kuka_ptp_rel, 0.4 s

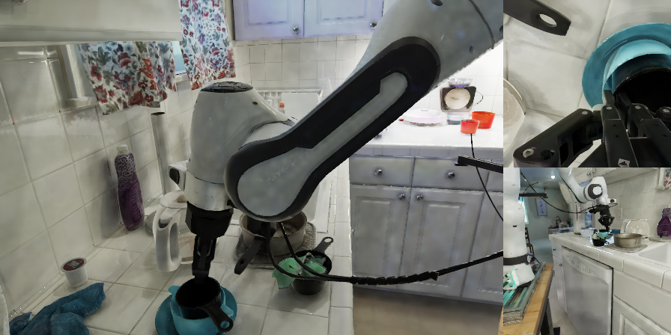R joints 34 9 -7 -121 -3 144 -12, 561 272 78, 23 7 -97, -65 75 -10, 4. Camera 161 569 464, 62 -70 -35, -76 -65 -5

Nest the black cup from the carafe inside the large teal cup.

PTP_REL {A1 0.08, A2 0.00, A3 -0.11, A4 0.12, A5 0.04, A6 -0.22, A7 0.00}
GRIP(21.7)
